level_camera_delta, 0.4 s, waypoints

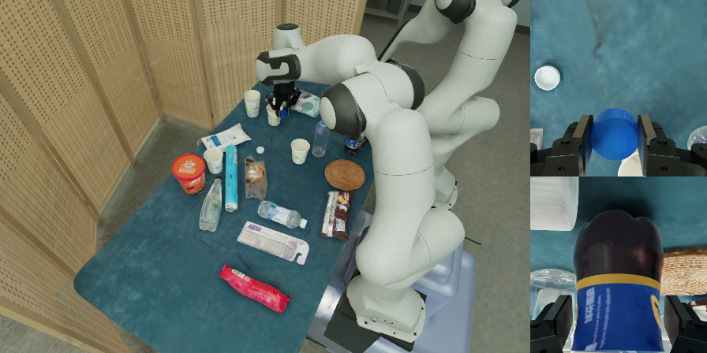R 366 930 951, -66 57 -49, 60 1 -80, 58. L 69 810 981, 0 100 -1, 93 0 36, 28. Camera 997, 0 78 63, 100 0 0

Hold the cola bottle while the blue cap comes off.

R500500500500500500460 L446585521500523500472
